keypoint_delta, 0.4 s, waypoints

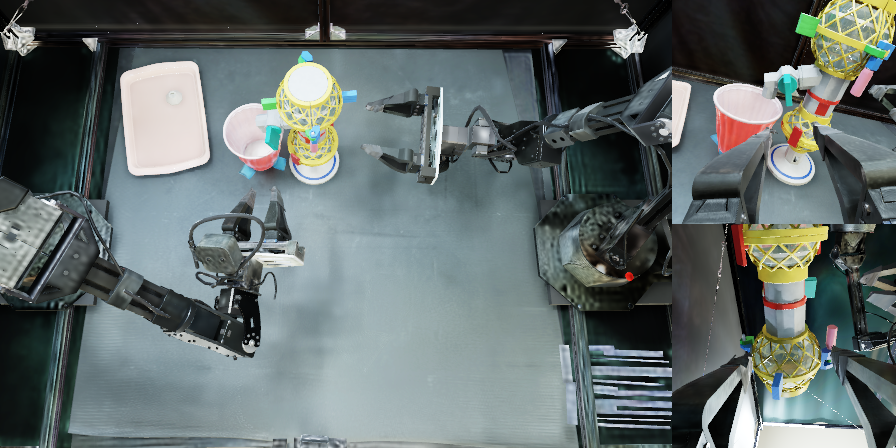R 60 766 372, -99 -1 10, -10 -1 -99, 59. L -102 772 262, 11 3 99, 93 -35 -9, 27. Camera 934, 1 96 27, 100 -1 0

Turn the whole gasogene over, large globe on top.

done
